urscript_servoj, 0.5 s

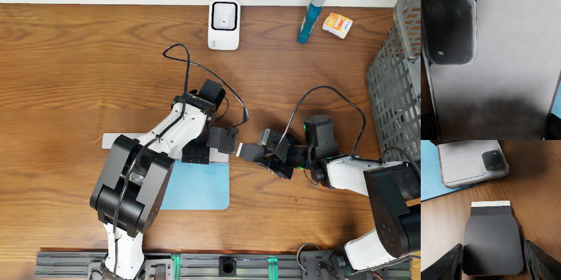R joints 11 100 29 15 -41 -43, 285 -82 22, 29 72 -63, 93 -37 0, 46. L joints -28 117 75 -49 1 69, 313 80 15, -2 0 -100, -99 14 2, 76. Camera 41 60 919, 31 -1 -95, -5 -100 0
servoj([0.1892, 1.7372, 0.4984, 0.2574, -0.7213, -0.7581]) # right
rq_move(135) # right
servoj([-0.4942, 2.0354, 1.3027, -0.8556, 0.0167, 1.2022]) # left
rq_move(58) # left

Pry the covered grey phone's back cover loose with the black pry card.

servoj([0.1853, 1.7222, 0.5079, 0.2587, -0.7374, -0.7619]) # right
rq_move(168) # right
servoj([-0.4982, 2.0494, 1.3152, -0.8576, 0.0090, 1.1980]) # left
rq_move(93) # left
